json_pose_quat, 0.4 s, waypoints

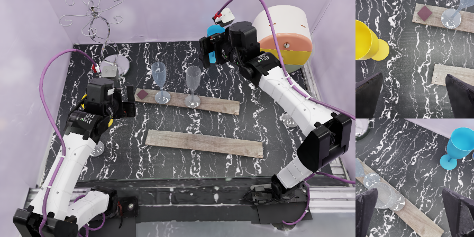R 437 -101 298, 83 38 -40, 42 -91 0, 90. L 289 232 233, 77 -7 -63, -7 -100 2, 90. Camera -174 47 962, 47 -1 -88, -8 -100 -3
{"right": {"position": [0.437, -0.101, 0.298], "rotation": [0.118, -0.816, -0.179, -0.536], "gripper": 0.090}, "left": {"position": [0.289, 0.232, 0.233], "rotation": [0.022, 0.903, -0.029, 0.428], "gripper": 0.090}}

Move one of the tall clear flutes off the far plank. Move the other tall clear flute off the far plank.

{"right": {"position": [0.388, -0.073, 0.270], "rotation": [0.131, -0.831, -0.224, -0.492], "gripper": 0.091}, "left": {"position": [0.340, 0.183, 0.268], "rotation": [0.062, 0.866, -0.077, 0.490], "gripper": 0.091}}
